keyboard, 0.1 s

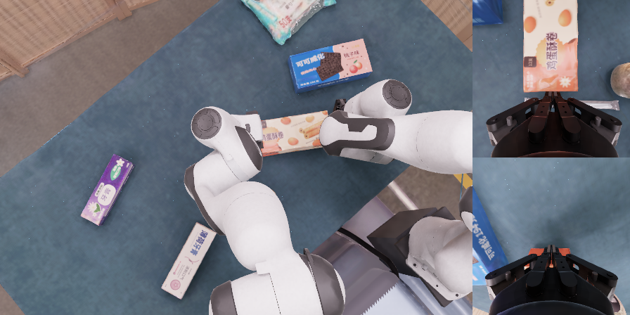R 265 1438 276, -24 97 -4, 16 0 -99, 2. L 19 1436 236, 24 97 4, 15 0 -99, 1. Camera 1482, 0 99 14, 100 0 0

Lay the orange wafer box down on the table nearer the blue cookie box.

R> f4 x1 L> f4 x1
